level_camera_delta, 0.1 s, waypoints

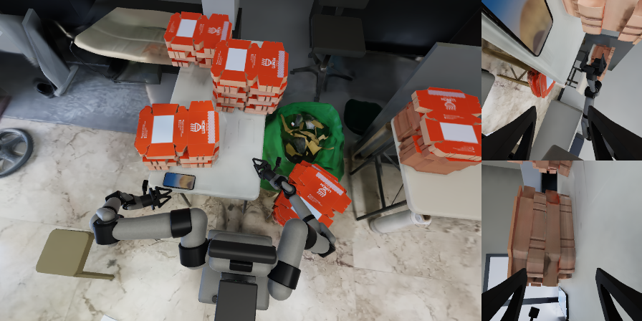R 101 1161 509, -68 15 72, 18 98 -3, 69. L -331 1136 324, 83 39 40, 25 -90 35, 51. Camera 1244, 2 91 41, 100 -2 0

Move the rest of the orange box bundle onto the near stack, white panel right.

R532517505499505497501 L528518480500499501501
